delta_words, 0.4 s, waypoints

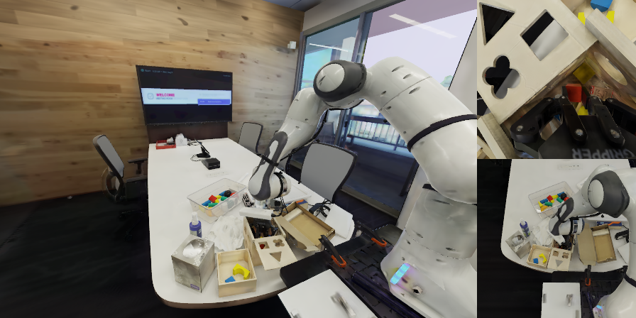R 115 604 579, 3 91 -40, -86 23 46, 28. Camera 656, 1 34 94, 100 -2 0

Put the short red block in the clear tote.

R left 3 up 144 away 24 tipaway 1 ccw 4 tipleft 3 close 10
